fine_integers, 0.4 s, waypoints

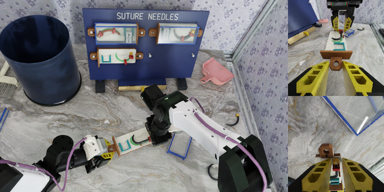R 284 -127 71, -3 7 -100, -95 -32 1, 22. L 245 30 58, 35 -87 -35, -93 -37 1, 28. Camera -1 2 841, 51 -11 -85, -4 -99 11
28433,-12733,7075,-25246,18047,962,2223,24549,2987,5764,17929,-12044,12363,2792

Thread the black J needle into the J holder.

28663,-13768,7444,-24825,17093,2564,2179,24512,3016,5658,17872,-12020,12290,1408
